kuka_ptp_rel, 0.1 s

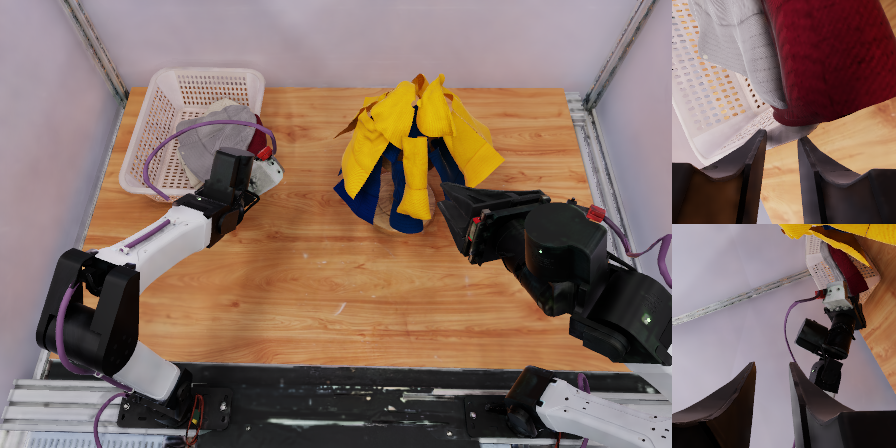R joints 51 46 71 -45 29 110, 208 -135 391, 89 34 -31, -35 6 -94, 25. L joints -20 89 53 -10 -27 41, 388 272 111, 73 22 -65, -45 -56 -69, 24. Camera -161 -6 962, 50 3 -87, 3 -100 -2

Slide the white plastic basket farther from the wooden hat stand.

R: GRIP(25.6)
L: PTP_REL {A1 0.02, A2 -0.07, A3 -0.04, A4 -0.11, A5 0.05, A6 -0.13}
L: GRIP(24.4)
